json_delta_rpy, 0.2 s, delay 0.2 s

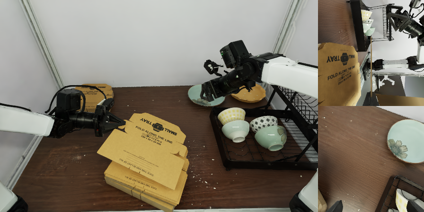R 401 -207 213, 56 29 -78, 45 -89 -1, 81. L 283 122 177, 3 -98 -17, -11 -18 98, 1. Camera -191 -15 654, 76 1 -65, 0 -100 -2

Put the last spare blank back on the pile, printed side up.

{"right": {"grip": 0.85}, "left": {"position": {"x": 0.0, "y": -0.5, "z": 1.3}, "rotation": {"roll": -0.1, "pitch": -0.2, "yaw": 0.0}, "grip": 0.00}}
